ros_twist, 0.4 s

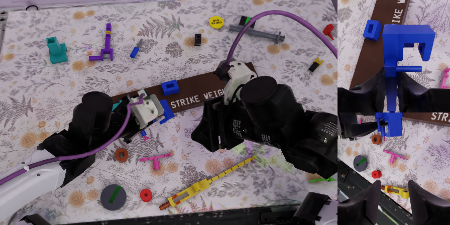R 187 -66 209, 50 61 -62, 45 -79 -41, 42. L 273 55 120, 51 -73 -45, -86 -43 -27, 14. Camera -47 19 813, 42 -2 -91, -7 -100 -1

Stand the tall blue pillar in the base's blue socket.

right_twist: {linear: {x: 0.000, y: -0.001, z: 0.000}, angular: {x: 0.01, y: 0.00, z: 0.00}}
right_gripper: {position: 0.042}
left_twist: {linear: {x: -0.083, y: -0.072, z: -0.014}, angular: {x: -0.22, y: -0.07, z: -0.26}}
left_gripper: {position: 0.000}
